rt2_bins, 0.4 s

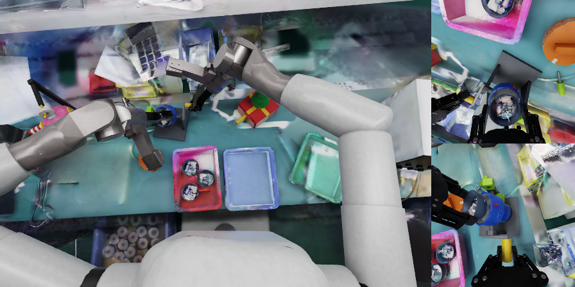R 479 113 118, -8 52 -85, 97 -14 -18, 18. L 420 211 142, 35 -18 -92, -28 91 -29, 61. Camera 138 3 855, 27 4 -96, 1 -100 -4

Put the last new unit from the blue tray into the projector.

0 128 128 128 128 128 128 255 130 127 125 128 128 128 182
